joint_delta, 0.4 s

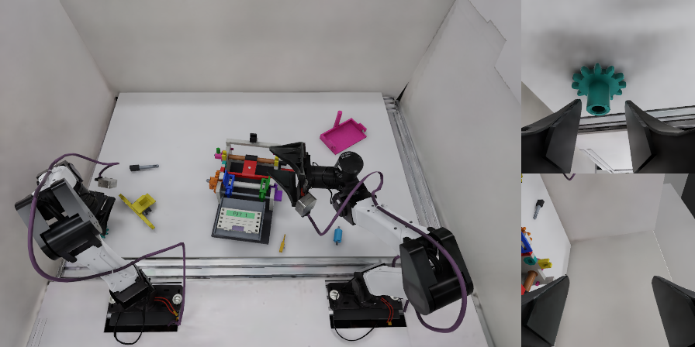R joints 20 73 34 46 -66 -79, 274 -51 278, 5 100 4, 8 -5 100, 86. L joints 35 100 63 -54 -1 47, 201 487 34, -3 -1 -100, -19 -98 1, 47. Camera -170 -14 946, 53 -1 -85, -1 -100 0

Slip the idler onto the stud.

R500500500500500500501 L499510489531507504501
